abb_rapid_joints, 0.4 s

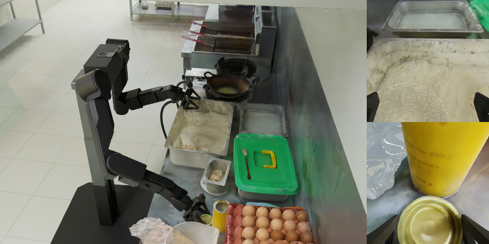R joints -28 42 53 -56 -71 -20 0, 529 -457 14, 80 -21 -56, -25 -97 0, 64. L joints -2 -6 1 113 6 0 -42, 440 229 202, 93 -2 -37, -3 -100 -2, 99. Camera 549 -1548 1284, -9 82 -56, 99 11 0
T_ROB_R: MoveAbsJ [-27.5,41.8,52.6,-56.2,-71.3,-19.8,0.5], vmax, fine, tool0;
T_ROB_R: g_MoveTo 63.9;
T_ROB_L: MoveAbsJ [-2.5,-6.2,1.0,112.7,5.6,-0.5,-42.1], vmax, fine, tool0;
T_ROB_L: g_MoveTo 99.1;

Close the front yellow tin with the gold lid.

T_ROB_R: MoveAbsJ [-26.8,42.9,52.4,-59.1,-71.5,-21.4,1.1], vmax, fine, tool0;
T_ROB_R: g_MoveTo 58.7;
